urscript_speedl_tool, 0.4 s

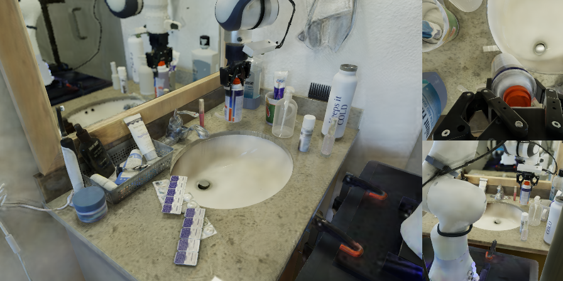R 83 357 928, -1 100 -2, -66 -3 -75, 65. Camera 498, 0 51 86, 100 0 0

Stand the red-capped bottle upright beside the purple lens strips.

speedl(in_tool([0.166, 0.253, -0.017, 0.00, -0.01, -0.21]), a=5)
rq_move(182)
